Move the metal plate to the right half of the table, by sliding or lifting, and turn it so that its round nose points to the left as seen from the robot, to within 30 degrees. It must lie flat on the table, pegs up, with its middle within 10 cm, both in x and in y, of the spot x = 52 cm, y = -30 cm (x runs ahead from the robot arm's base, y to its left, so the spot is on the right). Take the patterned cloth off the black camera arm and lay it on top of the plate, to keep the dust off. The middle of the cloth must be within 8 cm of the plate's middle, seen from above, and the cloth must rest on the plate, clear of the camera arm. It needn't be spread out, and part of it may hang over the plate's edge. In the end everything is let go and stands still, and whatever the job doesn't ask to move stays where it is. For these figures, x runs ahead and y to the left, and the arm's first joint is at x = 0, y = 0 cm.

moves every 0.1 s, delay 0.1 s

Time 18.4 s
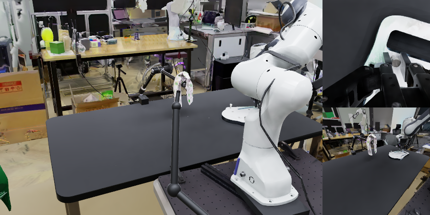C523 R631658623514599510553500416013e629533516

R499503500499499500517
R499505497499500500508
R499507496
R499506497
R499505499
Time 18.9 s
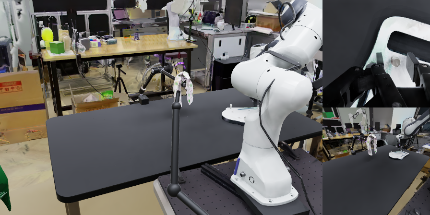C523 R631659623514599510554501416030e629533516

R500502500
hold
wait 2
R500489500
R500477500
R498455498499501500504
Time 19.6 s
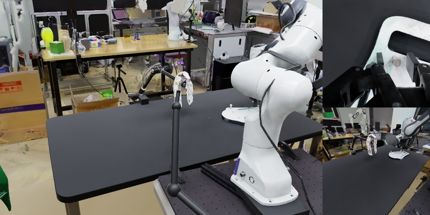C523 R631657624514598510554501416030e628532516

R496444495
R486442492499506501517
R478448489500512502513
R470459486500516502523e474466487
R467465485500518502514e472469488
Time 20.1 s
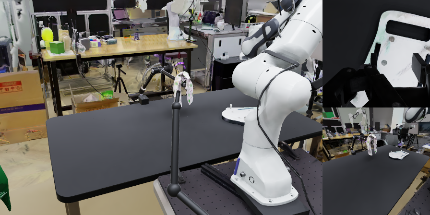C523 R625630622514599509542502409046e622518509

R467475486499518502519
R470481487499517502513
R473484489500517502515
R472483488501518502508
R470482487500518502512
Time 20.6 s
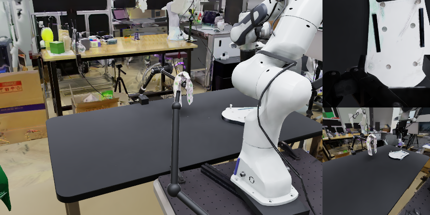C523 R609618617513599505510504401072e611507504

R471482487500518502506
R472482488500518502508
R472482488500518502500
R471482488499517502500
R471482488500517502500
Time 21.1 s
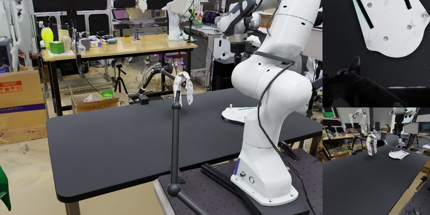C523 R593608612510599503476505403084e601500500

R471484488500518502500e474488489
R471484487500518501500e473488488
R469485487500518502500
R470486487500518502500
R472488487500518502500
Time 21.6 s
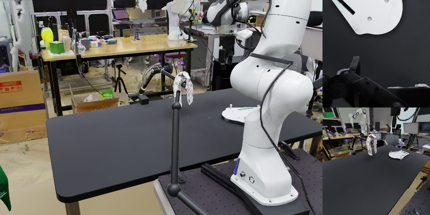C523 R577599607507600501445505417084e590495495

R469488488500517502500
R467490487500517502500
R469491487500518502500
R469493487500518502500
R468494487500517502500
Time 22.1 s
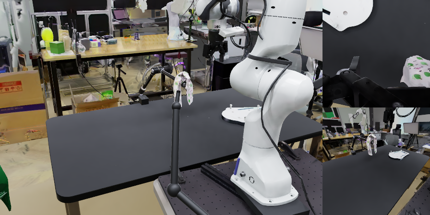C523 R561593602503600500420503440084e582492490

R467496486499515501500
R467496487500513501500
R467497487500511501500
R469498487500510501500
R482501492500506501500
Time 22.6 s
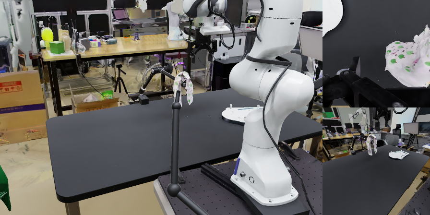C523 R544591597501600500408501462084e575491486

R485502494500503501500
R485502494500503501500
R479502492499503500500
R486501494
R492501496
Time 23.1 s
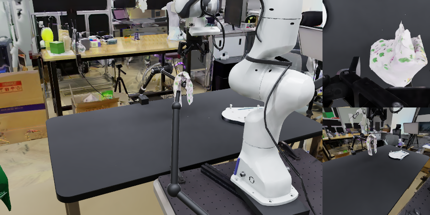C523 R534591594500600500405500468084e573491485

R493501496500501500500
R491501495
R492502495
R494502496
R494502497
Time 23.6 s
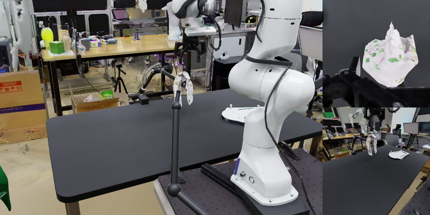C523 R530591592500600501405500469084e572491485

R493502497
R495502497
R499501498
hold
hold
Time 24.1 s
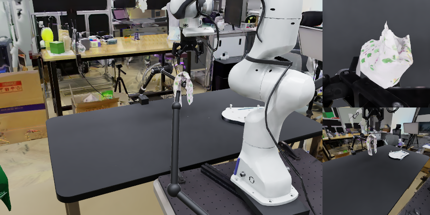C523 R528591592500600501405500469084e573491485

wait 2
R500506499
R500511499
R500521500500501500500
R500527500
R499519500
R500515501500500500492
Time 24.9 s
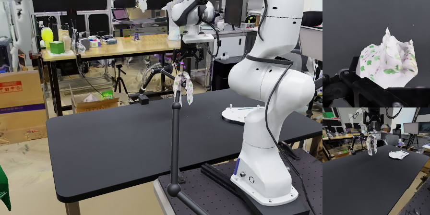C523 R528599591500600500405500470084e576492489

R500512501500500500492
R499517500500500500494
R500514501
R500510500500500500494
R499508500500500500494
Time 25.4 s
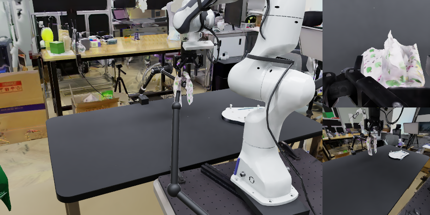C523 R528606591500600500405500470075e579493493

R500509501
R499509501
R499508500
R500507500
R500504500500500500460
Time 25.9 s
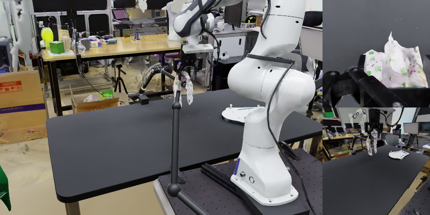C523 R528609591500600500405500470069e580494495

R500502501500500500460
R499501501500500500460
R499501501500500500460
R499501501500500500460
R500500501500500500462
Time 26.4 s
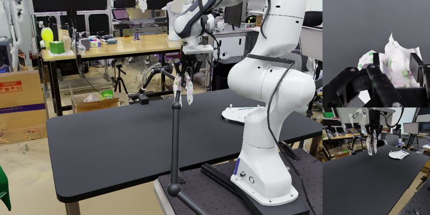C523 R528610591500600500405500470030e580494495

R499500500500500500470
R499500500500500500471
R499500500500500500471
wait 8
R500494500
R500488500
R501473499
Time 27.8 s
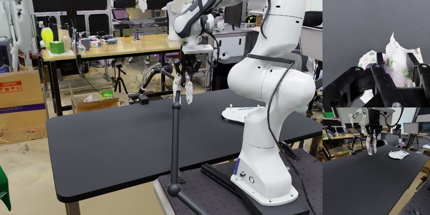C523 R527608591499600500405499470030e579494493

R503463498
R502451498
R502447498
R508444499
R513445498
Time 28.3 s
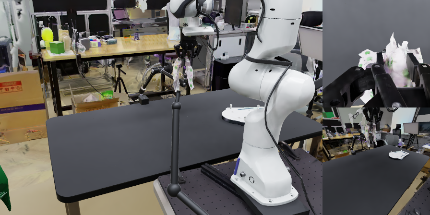C523 R528587592500600500405500470030e571491484

R523459499
R531473501
R536490502
R535495502
R533499501
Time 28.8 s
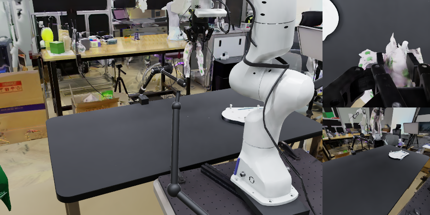C523 R542572593500600500405500470030e566490476

R533500501
R534503501
R534503501
R533506502
R533507502e508499500
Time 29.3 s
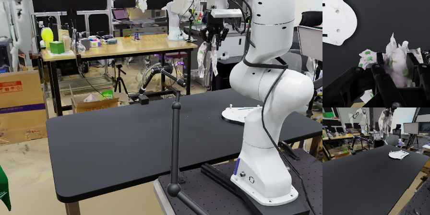C523 R559573594500600499405500470030e567490476

R533510502
R532512503
R531513503
R531513503
R530516502
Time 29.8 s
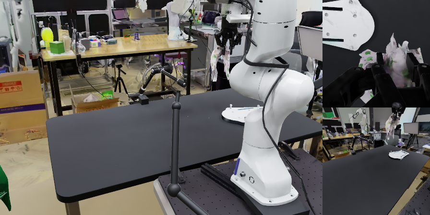C523 R576579596500600499405500470029e572489478

R530517502
R529517502
R529517503
R529517503
R530517503
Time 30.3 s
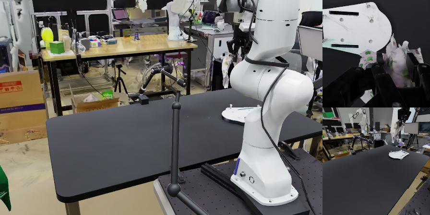C523 R592589597500600499405499470029e579490483

R530517503
R529517503
R529518502
R529518502
R527520502
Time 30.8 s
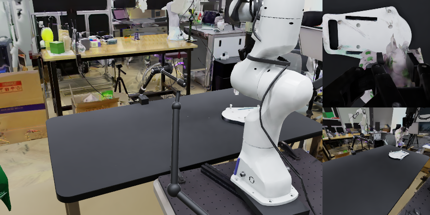C523 R606598598500600499405499470029e587492487

R525522503
R521525502
R519526502
R514529501
R512530501
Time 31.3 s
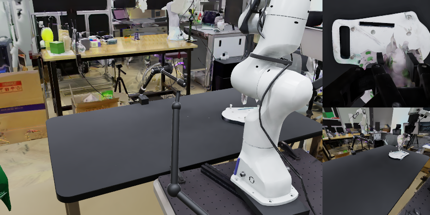C523 R616611599499600499405499470029e596496493

R507531501e508508513
R505531501e506508514
R501530501
R502528500
R504519499501501500473
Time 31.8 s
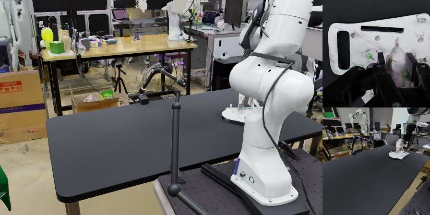C523 R618628600500600499405499470024e602500500

R503514501501501499479
R502511500500500499479
R501515500500500499479
R503510501
R504505500
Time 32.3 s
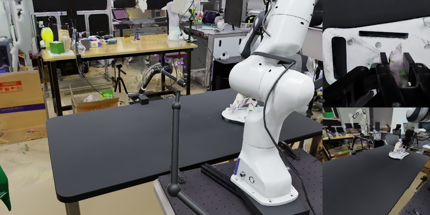C523 R619638600500600499405500470021e606504504

R501504500
R501507500
R501509499
R502507500
R503503501
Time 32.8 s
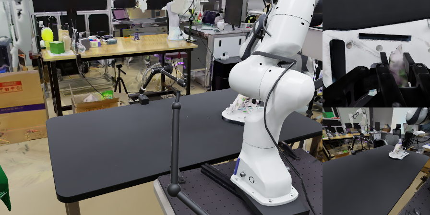C523 R619642599500600499405500470021e607506506

R501503500
R501502500
R502499501
R503497501
R502497500
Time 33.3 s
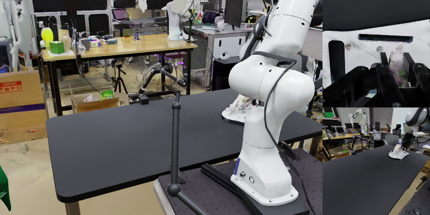C523 R619644600500600500405500470021e607507507

R502497500
R502497500
R502497500
R501498499
hold
hold
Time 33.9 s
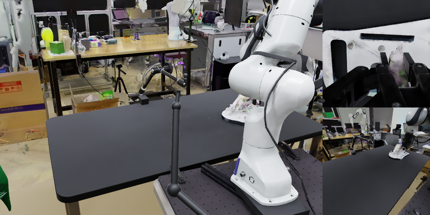C523 R619643600500600500404500470021e607506507

hold
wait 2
R500500500500500501540
R500500500500500501540
R500500500500500500540
R500501501500500500533
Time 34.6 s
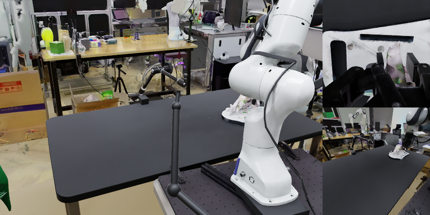C523 R619643599500600500404500470038e607506506

R500501501500500500524
R501501500500500500515
R501501500500500500506
R500500501
hold
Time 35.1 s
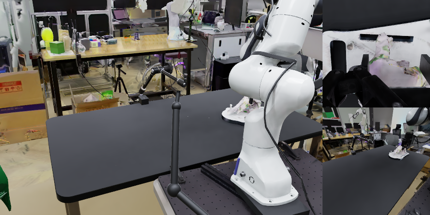C523 R619643599500600500405500470063e607506506

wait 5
R500495499
R501489498
R501474497500500500521
R500465495500500500521
R500454493500500500519
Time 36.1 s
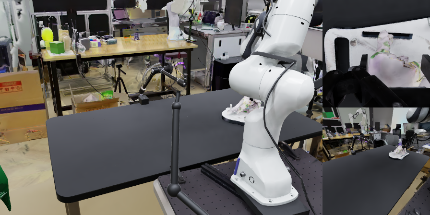C523 R620636600500600500405500470070e605504503

R500451492500500501510
R501448492
R500448493
R499459495
R500470496
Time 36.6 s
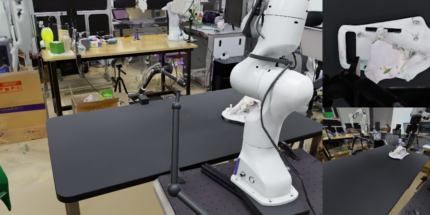C523 R620610597500600500404500470084e595495492

R501489497
R500498499
R499501499
hold
hold
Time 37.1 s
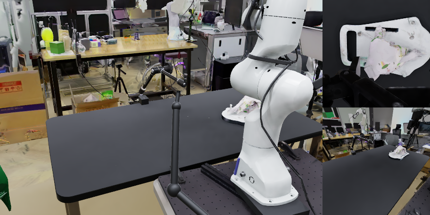C523 R620605596500600500405500470084e592493489

hold
hold
hold
hold
hold
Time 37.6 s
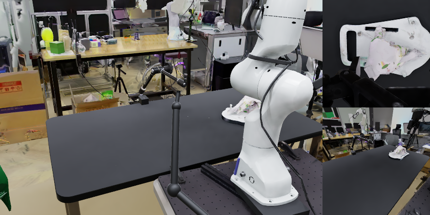C523 R620605596500600500405500470084e592493489

hold
hold
hold
hold
hold
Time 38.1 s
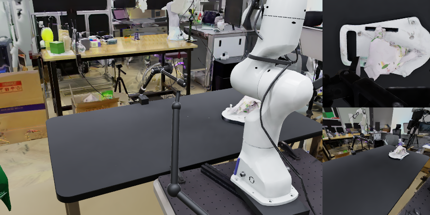C523 R620605596500600500405500470084e592493489

done
